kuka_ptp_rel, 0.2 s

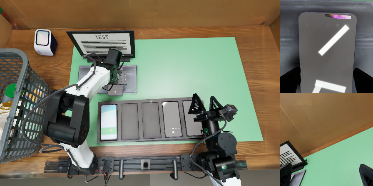R joints 10 1 0 -1 8 28, 246 -230 193, 100 4 0, 3 -88 -48, 95. L joints -15 113 74 -36 -6 -16, 405 149 37, 28 2 -96, -1 -100 -2, 75. Camera 66 32 791, 33 -1 -94, -3 -100 0

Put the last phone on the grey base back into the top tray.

L: PTP_REL {A1 -1.98, A2 -5.72, A3 -0.94, A4 -5.49, A5 -0.86, A6 -2.26}
L: GRIP(64.3)
